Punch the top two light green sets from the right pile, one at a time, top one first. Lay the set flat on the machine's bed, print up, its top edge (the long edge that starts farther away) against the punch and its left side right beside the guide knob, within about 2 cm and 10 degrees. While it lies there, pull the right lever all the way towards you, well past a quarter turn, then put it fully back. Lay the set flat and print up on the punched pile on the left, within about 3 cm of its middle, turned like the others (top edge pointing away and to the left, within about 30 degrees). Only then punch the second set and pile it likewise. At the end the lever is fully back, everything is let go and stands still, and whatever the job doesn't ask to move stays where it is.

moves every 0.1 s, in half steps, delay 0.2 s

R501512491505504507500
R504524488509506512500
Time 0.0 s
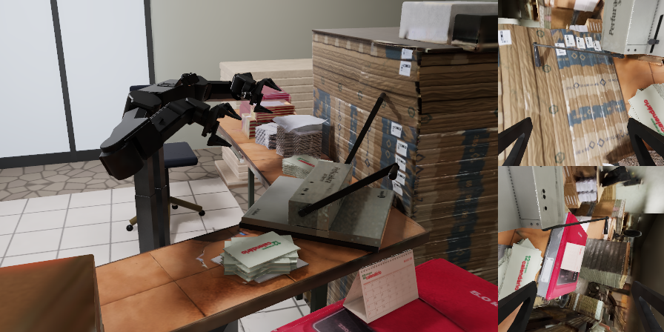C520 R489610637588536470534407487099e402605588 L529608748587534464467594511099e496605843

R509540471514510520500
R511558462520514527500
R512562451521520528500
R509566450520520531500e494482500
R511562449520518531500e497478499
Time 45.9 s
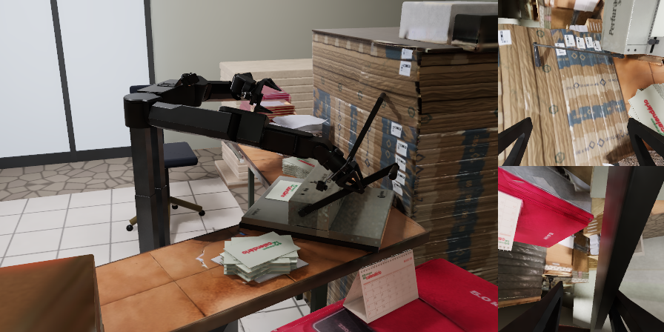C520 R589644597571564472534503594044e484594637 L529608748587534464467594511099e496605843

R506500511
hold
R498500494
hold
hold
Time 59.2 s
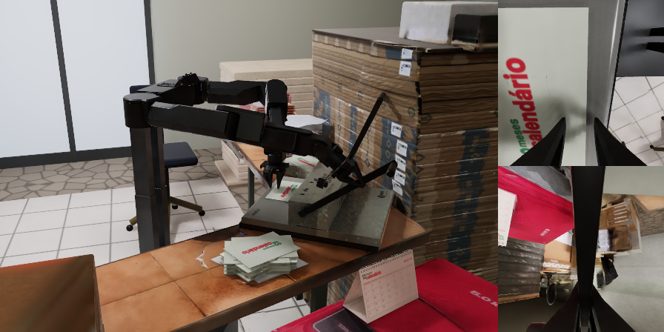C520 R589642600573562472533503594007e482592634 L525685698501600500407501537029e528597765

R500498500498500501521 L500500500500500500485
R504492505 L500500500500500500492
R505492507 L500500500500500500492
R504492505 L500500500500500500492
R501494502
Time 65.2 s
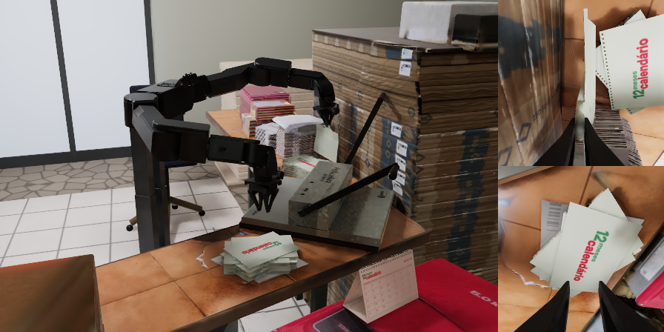C520 R510663599503599488576490436030e437594594 L591647789516598506407518467009e516579813

R452540498517532505500e466502489
R460542500512522504500e476498492
R465534492503510503500
R478518491502506499500
R481520494
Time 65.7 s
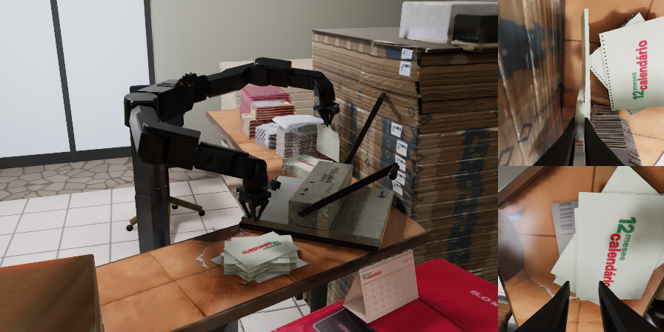C520 R503671599500600499560499420030e431595592 L591646789517598506407518467009e516579813

R481526494
R481526494
R483522494
R485520493
R485520493e497498499
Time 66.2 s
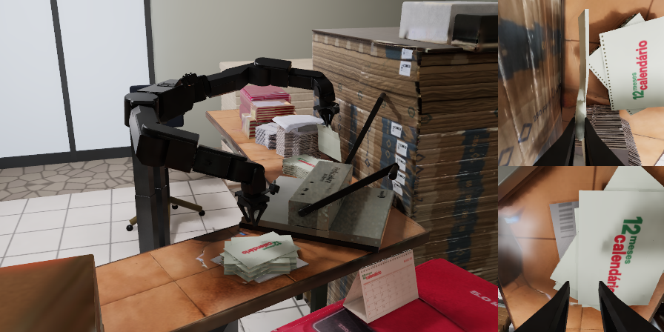C520 R502675599501600500559499420030e431597592 L591646789517598506407518467009e516579813

R485522493e498498501
R486512492
R497498492
R497496492
R497496492
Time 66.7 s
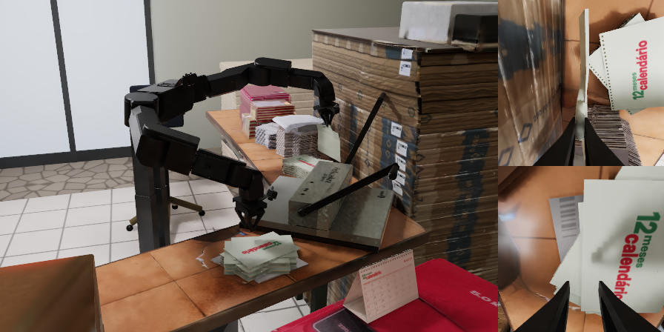C520 R500679599499600500559501419030e431597592 L591646789517598506407518467009e516579813

R496496495
R496496495
R498496494
R498496494
R498498494
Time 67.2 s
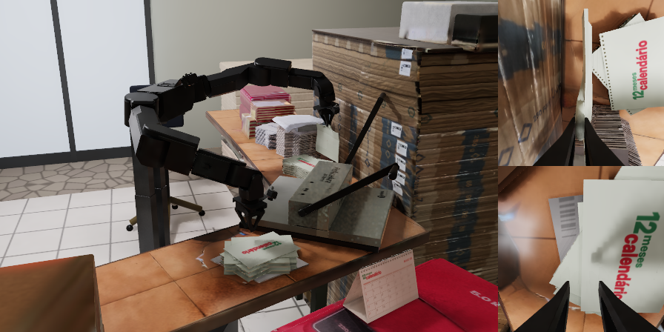C520 R500679599499600500559500419030e431597592 L591646789517598506407518467009e516579813

R498498494
R497498497
hold
hold
hold
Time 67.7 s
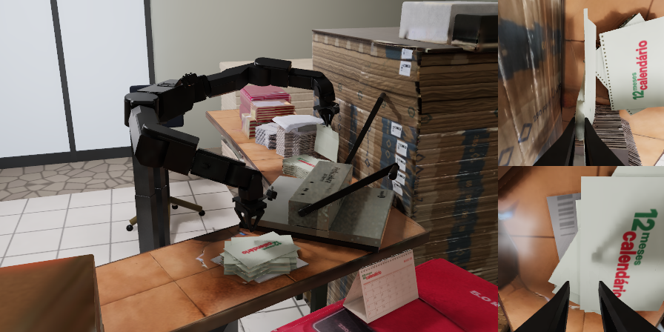C520 R499679598500600500559500419030e431597592 L591646789517598506407518467009e516579813

hold
hold
hold
hold
hold
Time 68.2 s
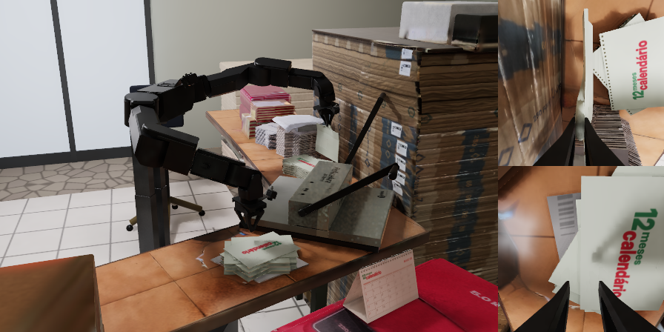C520 R499679599500600500559500419030e431597592 L591646789517598506407518467009e516579813

hold
hold
hold
hold
hold
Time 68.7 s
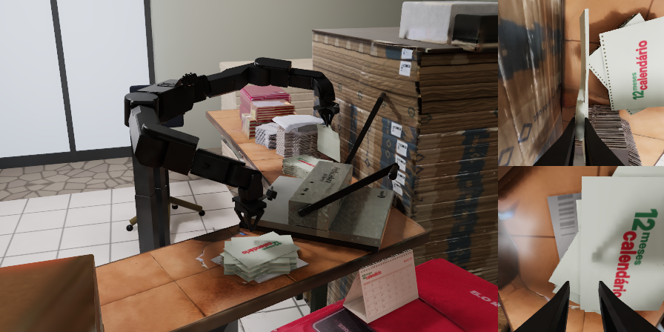C520 R499679599500600500559500419030e431597592 L591646789517598506407518467009e516579813

hold
hold
hold
hold
hold
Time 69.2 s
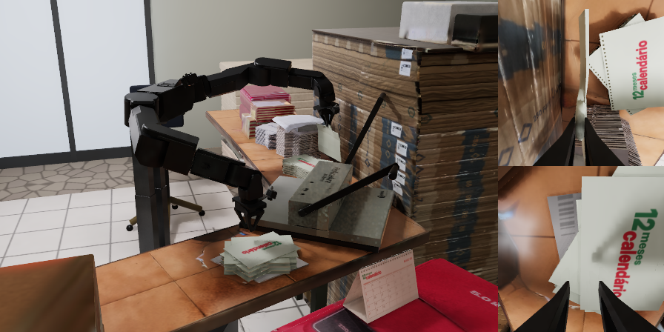C520 R499679599500600500559500419030e431597592 L591646789517598506407518467009e516579813

hold
hold
hold
hold
hold
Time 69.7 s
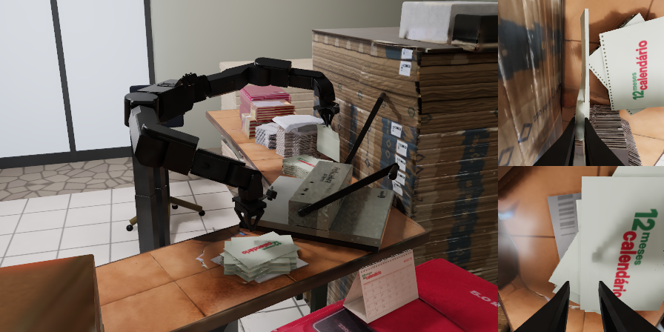C520 R499679599500600500559500419030e431597592 L591646789517598506407518467009e516579813

hold
hold
hold
hold
hold
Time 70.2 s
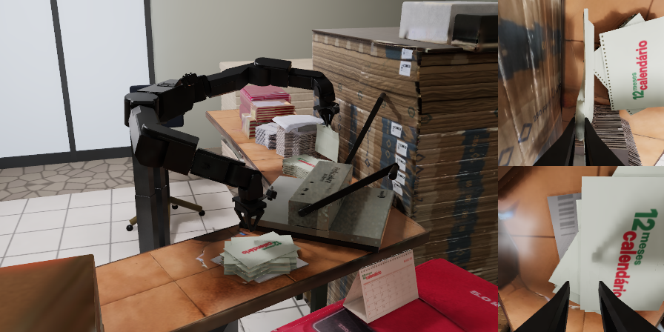C520 R499679599500600500559500419030e431597592 L591646789517598506407518467009e516579813

hold
hold
hold
hold
hold
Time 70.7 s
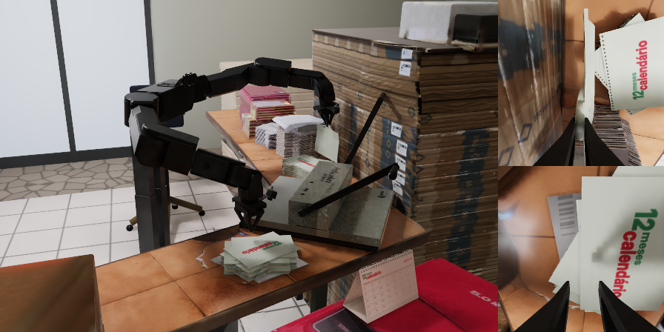C520 R499679599500600500559500419030e431597592 L591646789517598506407518467009e516580813

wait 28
L483514489498498507492
L468530478496494512492
L454534472498500511492
L443532483500502511492
L439526486498502507492
L439528484498504507492
L438544482498504507492
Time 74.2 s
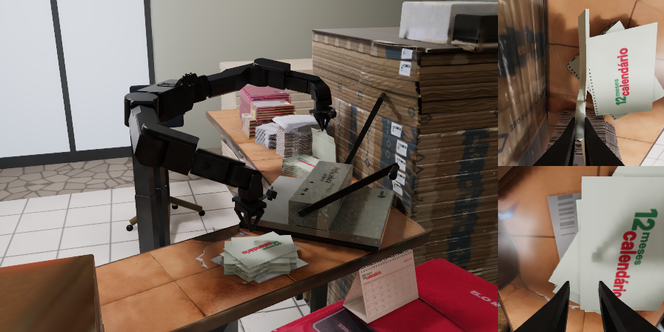C520 R499679599500600500559500419030e431597592 L583651783511599503408511463009e515581817

L443556483498502507492
L451550488500504506492
L450558493503504508492
L450558491500502506492
L449558493500502506492e494532519
